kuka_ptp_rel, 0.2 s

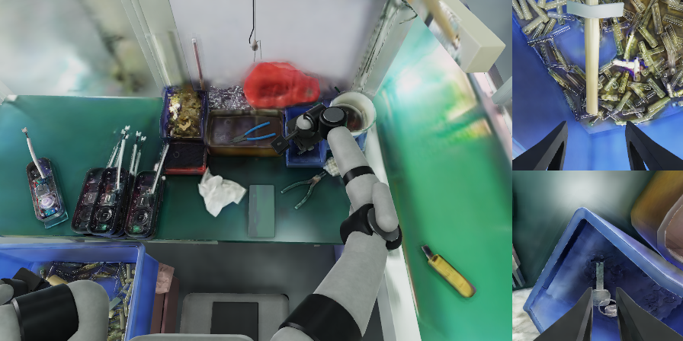R joints -58 31 -45 -59 -31 -22 -77, 580 -231 312, 7 -1 -100, 82 56 5, 19. L joints -21 131 -63 -123 -30 -24 -19, 134 466 277, 0 1 -100, -91 42 0, 47. Camera 79 -97 1108, 46 1 -89, 1 -100 0

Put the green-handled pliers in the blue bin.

R: PTP_REL {A1 -3.80, A2 9.23, A3 -9.41, A4 -16.69, A5 7.11, A6 14.42, A7 -0.32}
R: GRIP(28.0)
L: GRIP(48.2)
